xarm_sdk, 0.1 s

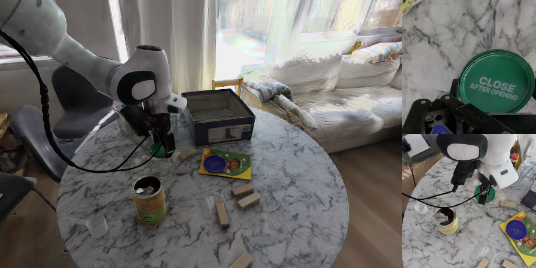R 651 -56 101, 0 0 -100, 36 93 0, 88. Camera 235 -503 592, 67 46 -58, 57 -82 1
arm.set_servo_cartesian([650.7, -56.4, 101.1, -179.9, 0.0, 159.0])
arm.set_gripper_position(837)

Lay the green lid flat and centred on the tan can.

arm.set_servo_cartesian([579.7, -91.1, 157.3, -179.8, 0.0, 159.5])
arm.set_gripper_position(681)
